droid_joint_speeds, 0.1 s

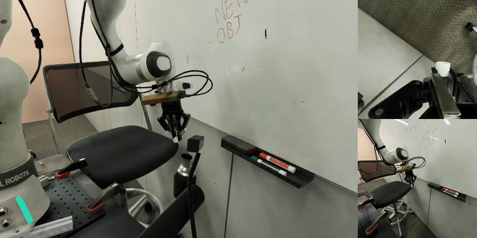R joints 19 15 -21 -136 -19 150 -7, 504 -58 50, 0 -25 -97, -38 90 -23, 18. Camera -7 -585 395, 66 67 -35, 71 -70 0

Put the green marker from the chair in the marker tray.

[-0.10, 0.01, -0.06, -0.01, -0.12, 0.13, -0.21, 1.00]
